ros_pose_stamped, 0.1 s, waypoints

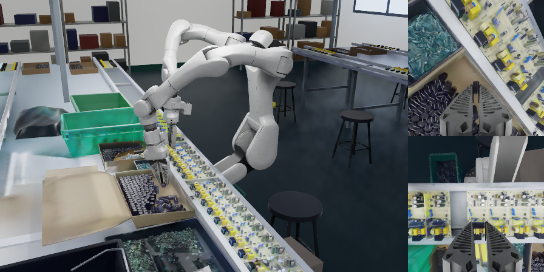R 402 -122 78, 4 2 -100, -1 100 2, 34. L 519 168 24, -16 13 -98, -77 60 21, 16. Camera 906 1753 826, -32 -88 -34, -94 34 0
right_pose: {position: {x: 0.4022, y: -0.1224, z: 0.0782}, orientation: {x: -0.005, y: 1.000, z: 0.011, w: 0.021}}
right_gripper: {position: 0.0340}
left_pose: {position: {x: 0.5185, y: 0.1678, z: 0.0237}, orientation: {x: 0.435, y: -0.895, z: -0.093, w: 0.046}}
left_gripper: {position: 0.0159}

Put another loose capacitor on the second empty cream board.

right_pose: {position: {x: 0.4015, y: -0.1225, z: 0.0742}, orientation: {x: -0.006, y: 1.000, z: 0.011, w: 0.020}}
right_gripper: {position: 0.0292}
left_pose: {position: {x: 0.5192, y: 0.1694, z: 0.0246}, orientation: {x: 0.434, y: -0.895, z: -0.092, w: 0.042}}
left_gripper: {position: 0.0128}
